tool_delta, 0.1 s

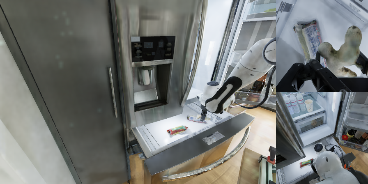R 527 606 744, 12 97 21, -50 24 -83, 65. Camera 768, -1 43 90, 100 2 0

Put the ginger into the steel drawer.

R471531528490496470460
